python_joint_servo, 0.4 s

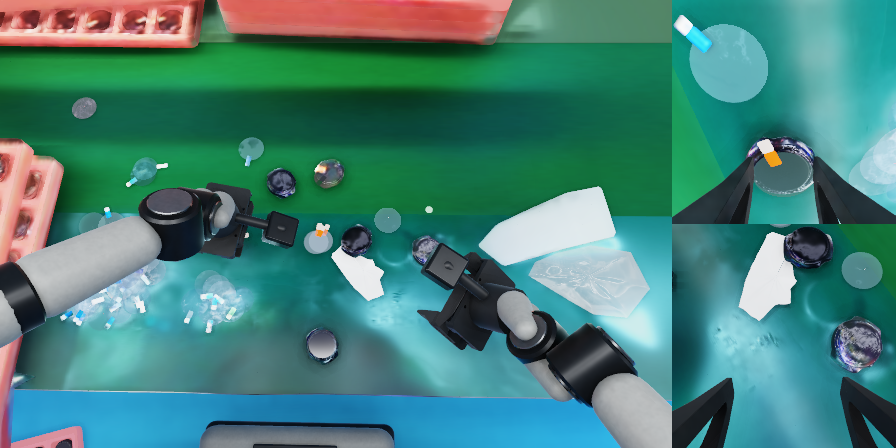R joints -36 82 -58 -112 40 12 -30, 401 -248 73, 32 53 -79, 85 -52 0, 67. L joints -66 15 -84 -68 6 32 -56, 494 58 31, 0 0 -100, -98 19 0, 37. Camera 257 -121 794, 32 2 -95, 1 -100 -2
right.servo_j([-0.630, 1.429, -1.006, -1.956, 0.692, 0.203, -0.527])
right.gripper.move(0.067)
left.servo_j([-1.157, 0.267, -1.461, -1.183, 0.096, 0.559, -0.983])
left.gripper.move(0.037)

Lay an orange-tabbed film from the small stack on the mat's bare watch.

right.gripper.move(0.069)
left.servo_j([-1.150, 0.268, -1.462, -1.176, 0.090, 0.555, -0.975])
left.gripper.move(0.032)
